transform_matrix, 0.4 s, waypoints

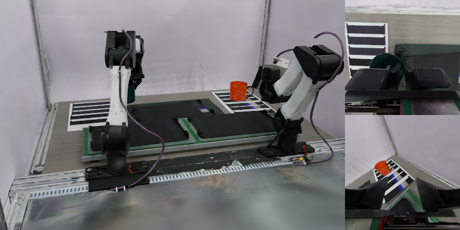R 300 -394 152, 79 -61 0, -59 -76 -27, 88. L 533 181 128, 69 3 -73, 3 -100 -1, 7. Camera -914 343 565, 90 -22 -38, -24 -97 0
right matrix: -0.169 -0.591 0.789 0.300 -0.215 -0.759 -0.615 -0.394 0.962 -0.273 0.001 0.152; gripper: 0.088
left matrix: 0.728 0.035 0.685 0.533 0.017 -0.999 0.033 0.181 0.686 -0.013 -0.728 0.128; gripper: 0.007

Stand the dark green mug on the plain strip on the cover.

right matrix: -0.169 -0.591 0.788 0.300 -0.215 -0.758 -0.615 -0.395 0.962 -0.274 0.001 0.152
left matrix: 0.660 0.083 0.747 0.479 0.049 -0.997 0.067 0.106 0.750 -0.008 -0.661 0.143; gripper: 0.000
